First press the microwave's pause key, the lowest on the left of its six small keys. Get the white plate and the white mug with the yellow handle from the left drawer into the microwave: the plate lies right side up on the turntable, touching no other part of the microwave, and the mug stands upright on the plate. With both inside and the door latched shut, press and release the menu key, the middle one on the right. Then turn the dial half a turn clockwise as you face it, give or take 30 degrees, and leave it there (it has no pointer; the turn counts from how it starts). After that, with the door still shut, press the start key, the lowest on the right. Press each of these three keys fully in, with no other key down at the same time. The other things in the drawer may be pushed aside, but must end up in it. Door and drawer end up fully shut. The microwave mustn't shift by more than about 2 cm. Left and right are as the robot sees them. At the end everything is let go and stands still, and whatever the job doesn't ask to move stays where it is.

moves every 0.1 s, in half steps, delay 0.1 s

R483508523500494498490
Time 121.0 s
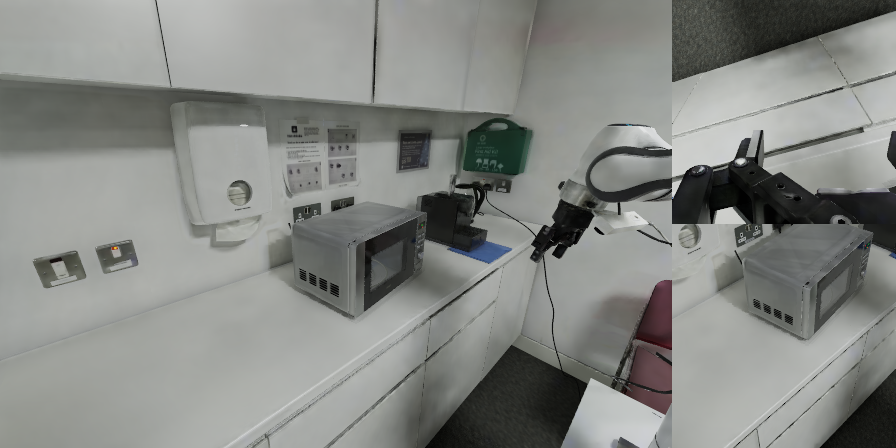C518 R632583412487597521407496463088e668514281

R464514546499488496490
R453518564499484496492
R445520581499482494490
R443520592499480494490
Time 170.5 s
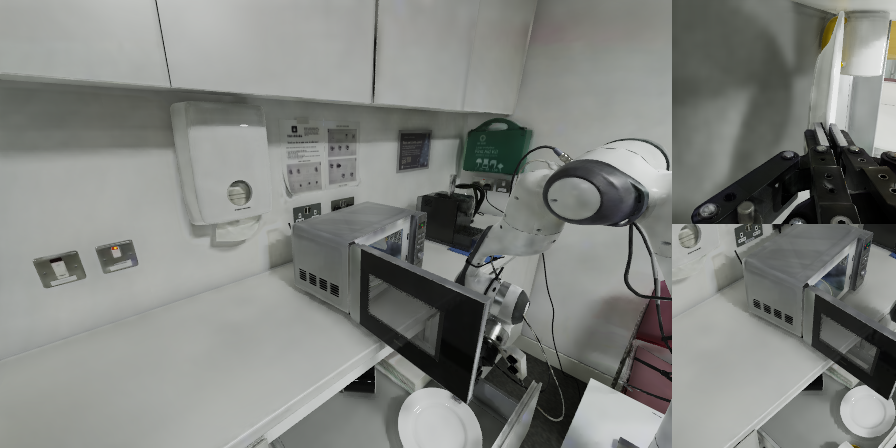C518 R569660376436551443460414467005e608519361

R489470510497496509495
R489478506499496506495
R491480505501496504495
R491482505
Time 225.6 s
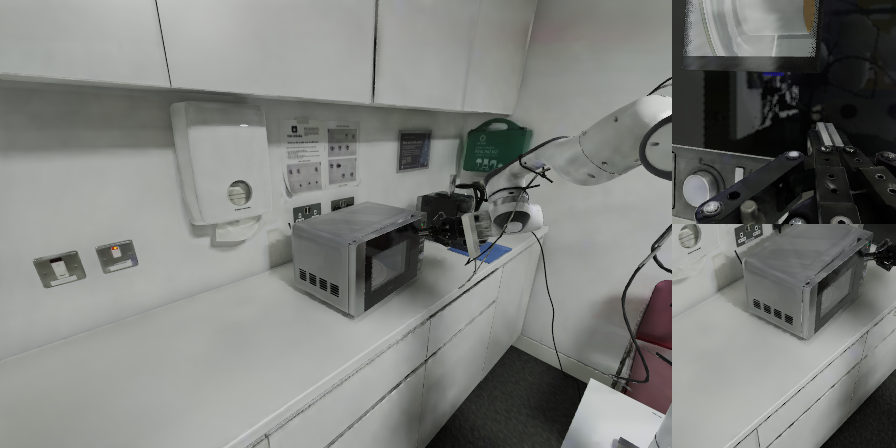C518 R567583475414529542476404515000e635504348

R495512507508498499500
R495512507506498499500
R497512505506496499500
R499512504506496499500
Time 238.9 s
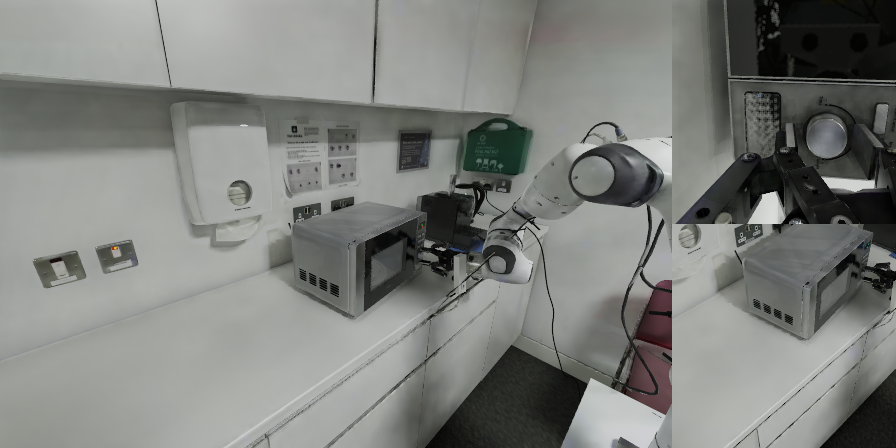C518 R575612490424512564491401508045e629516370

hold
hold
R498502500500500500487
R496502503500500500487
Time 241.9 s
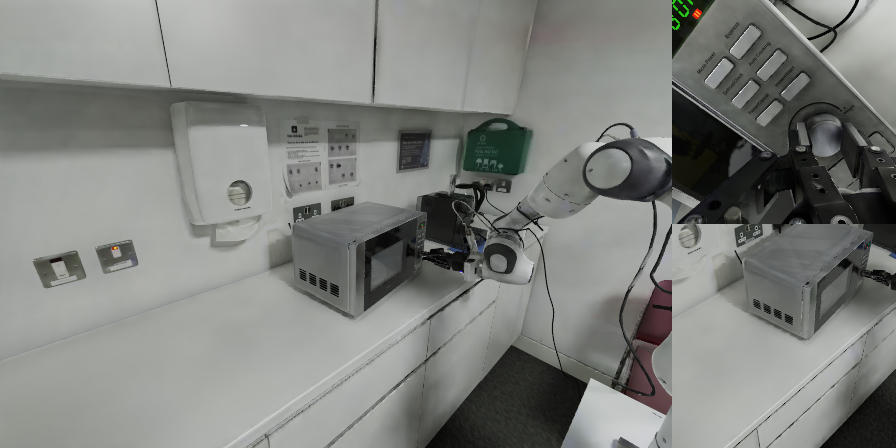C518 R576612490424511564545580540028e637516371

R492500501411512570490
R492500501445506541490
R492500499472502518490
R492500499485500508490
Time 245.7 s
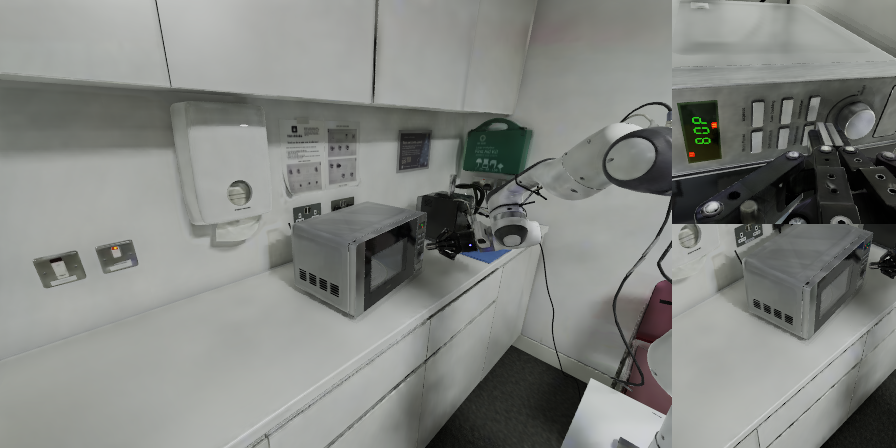C518 R579603488415531543528595487000e640512365

R495506509
R495504507
R497502505
hold
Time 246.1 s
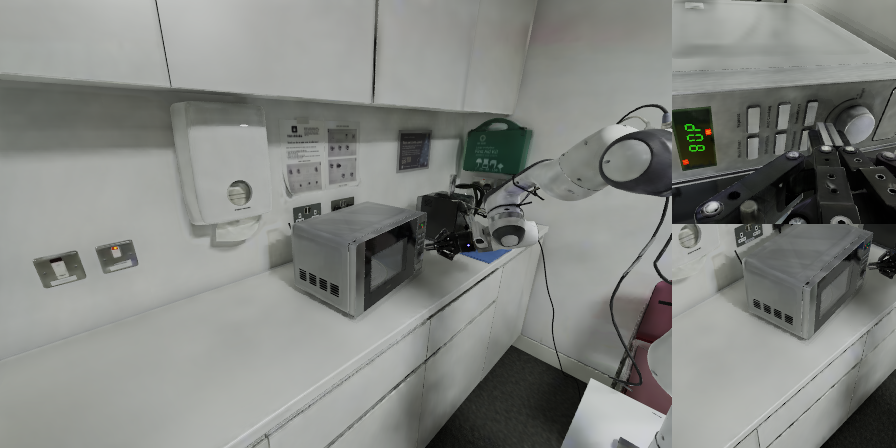C518 R578604489415531542528595486000e640513367

R497498505
R495498507
R493498509
R489500510
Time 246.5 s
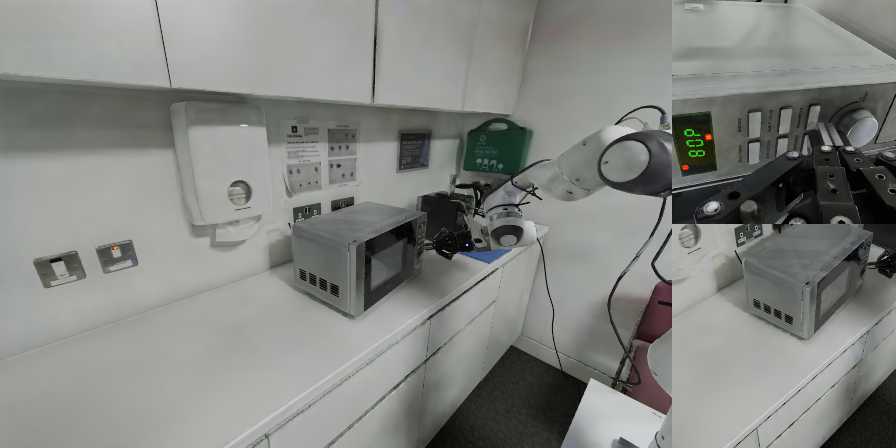C518 R577603490415531542528595486000e640513367

R488500512
R488500512
R491500507
R493500505
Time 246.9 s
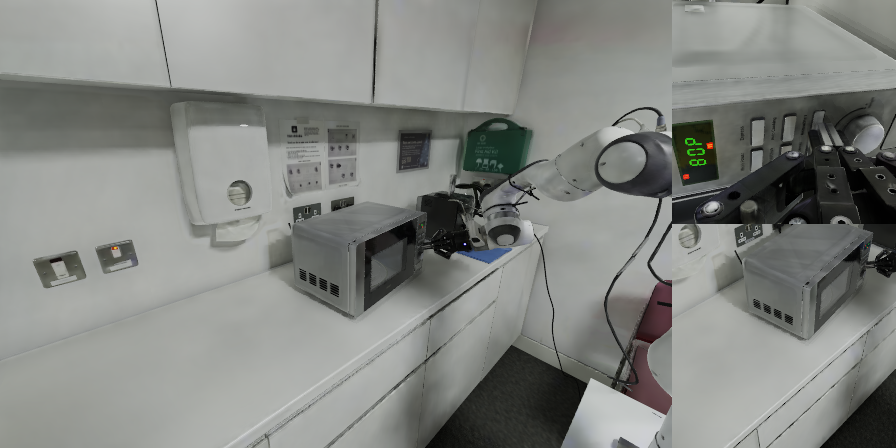C518 R576603491415531542528595486000e640514368

R493500505
R493500505
R493500505
R493498505
R493498505
R493498505
R493498505
R493498505
R493498505
R493498505
R493498505
R514496486500500500514
R537492464
R540488460
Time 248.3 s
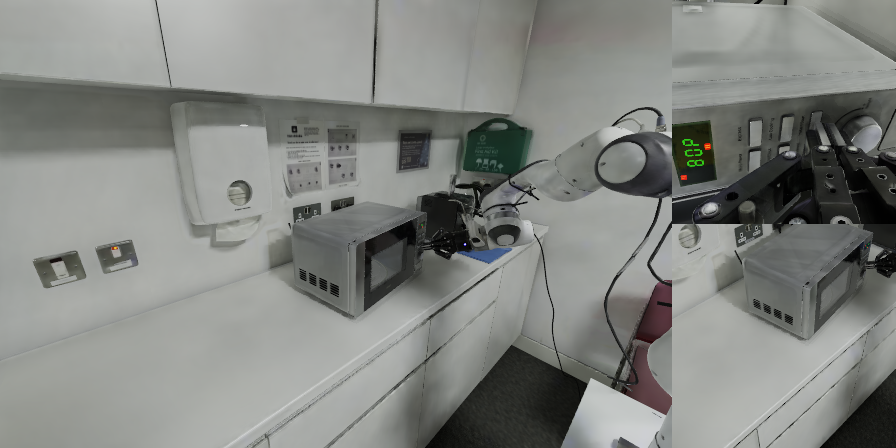C518 R577604491415532542529595486013e640514368

R554472441500500502520
R563458424500498502518
R555458423502498502515
R556452417500498502534
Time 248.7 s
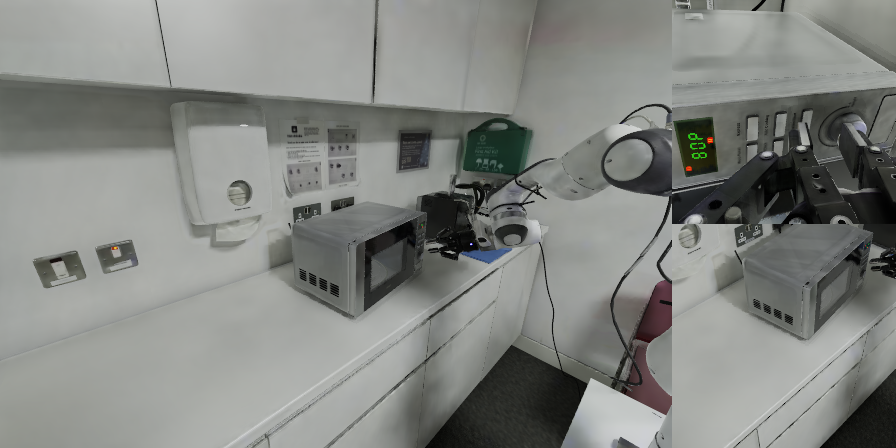C518 R582603489416532543529595485030e641512366

R552454415501496504528
R550456416501496504528
R540464427499496504522
R536468432499498504531
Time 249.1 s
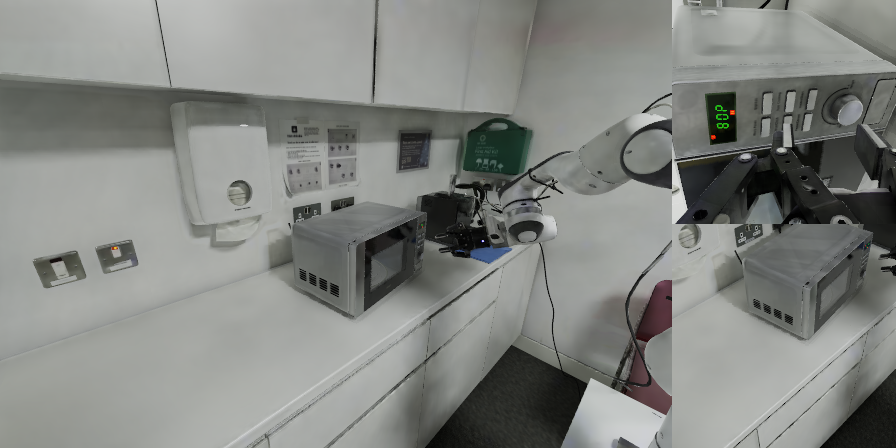C518 R589597483416532544529595486058e642508358

R531472435499496504522
R527474437499496504518
R527476439499496504511
R526478444
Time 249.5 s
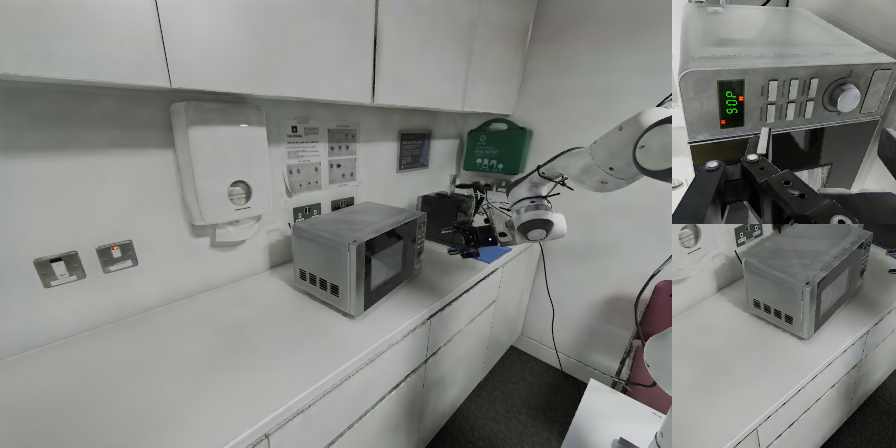C518 R592595480416533543529595486080e643506354

R524478444501498504509
R522478446501498504509
R522478446501498504507
R519478449
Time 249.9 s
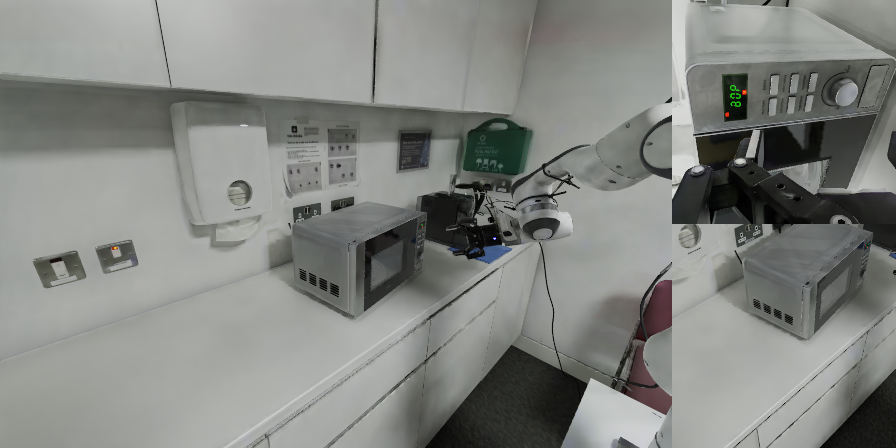C518 R594594478416533544530594486088e643505352

R517482451
R514484455499496504500
R510488458499496504500
R510488460499496506500
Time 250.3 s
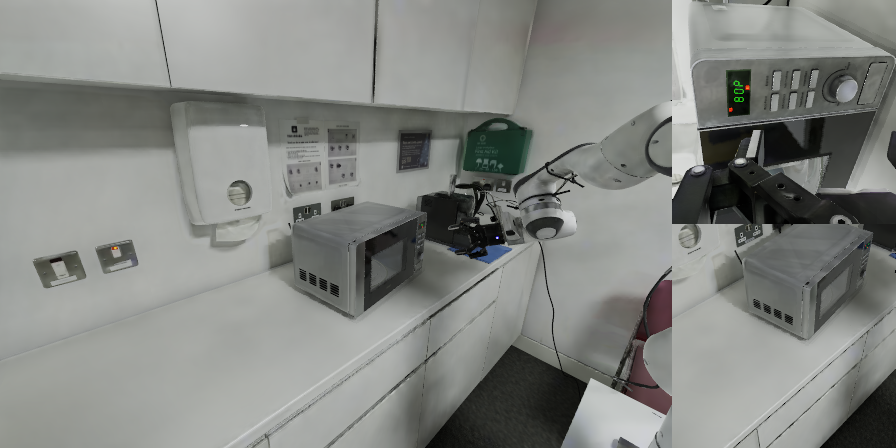C518 R595593477416533544530594486088e643504350

R508488460501496506500
R511490464
R508494472
R504498483
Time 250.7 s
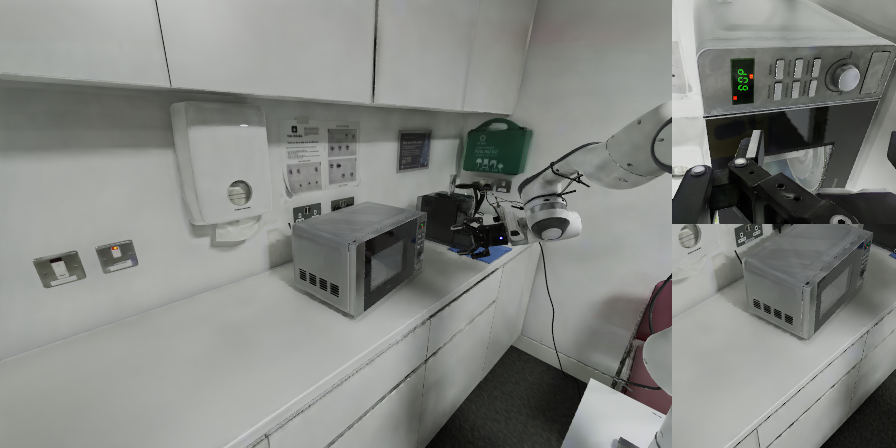C518 R596591474415531543528595486088e643504348

R499500492
R498504500
R497504505
R497504507
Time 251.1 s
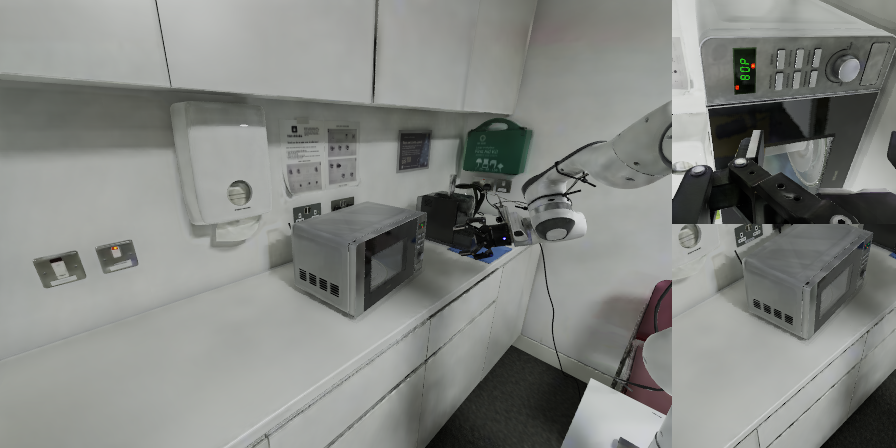C518 R597591471415531542527595486088e643503346

R497504509
R497504509
R497504509
R497504509
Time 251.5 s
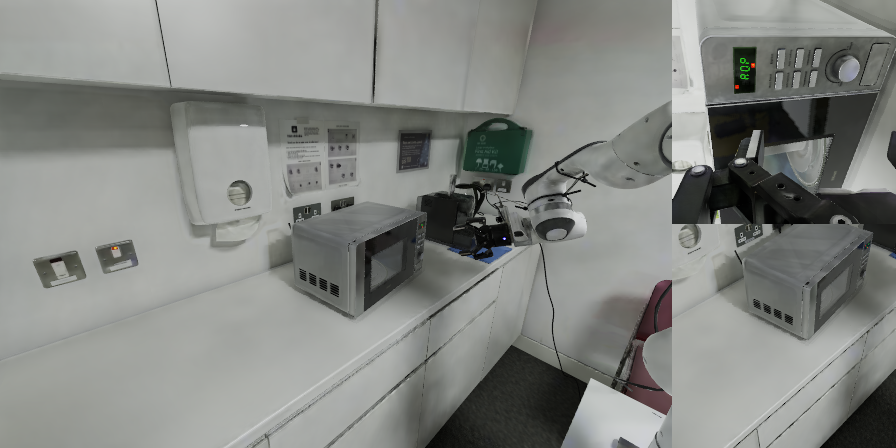C518 R597591471415531542528595487088e643503346

R497504509
R497502509
R497500509
R499498508
R499498506
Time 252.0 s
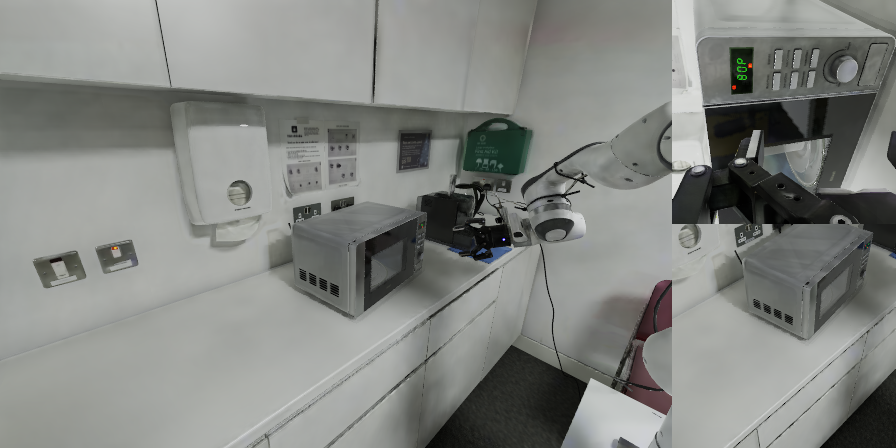C518 R596592472415531542528595487088e643503347

hold
hold
hold
hold
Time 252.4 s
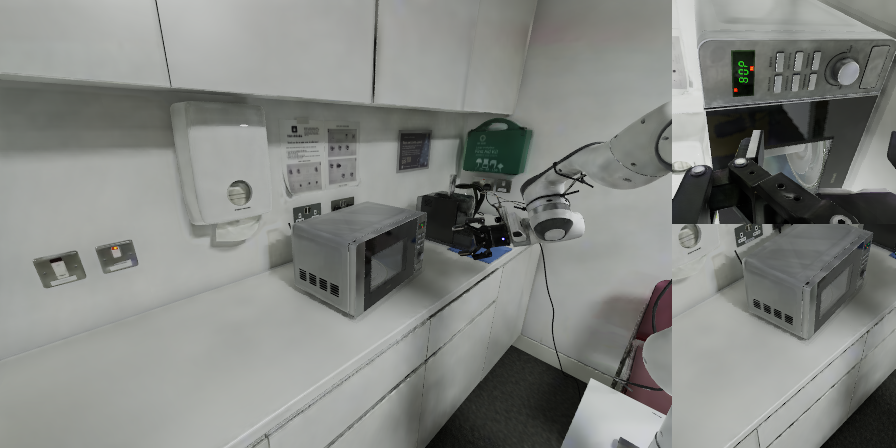C518 R596591472415531542528595487088e643503347

hold
hold
hold
hold
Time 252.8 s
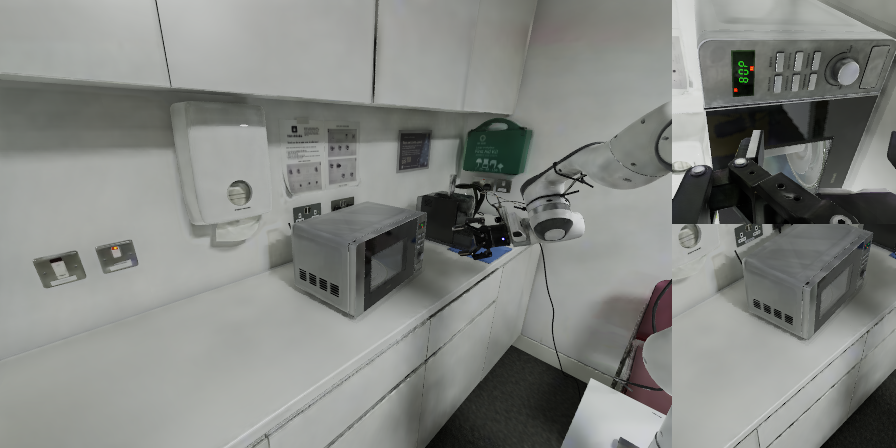C518 R596591472415531542528595487088e643503347

hold
hold
hold
hold
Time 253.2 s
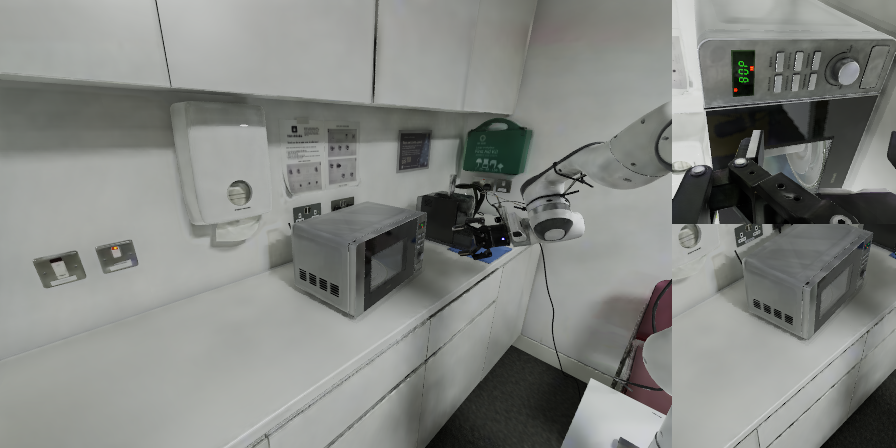C518 R596591472415531542528595487088e643503347

hold
hold
hold
hold
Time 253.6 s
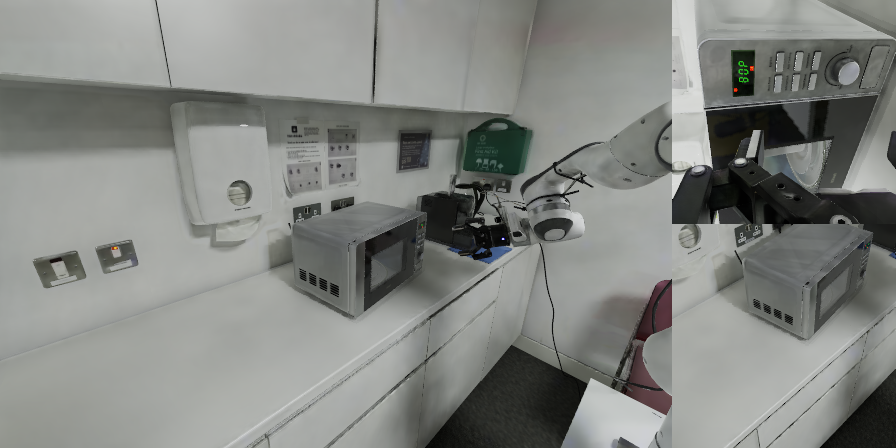C518 R596591472415531542528595487088e643503347

done
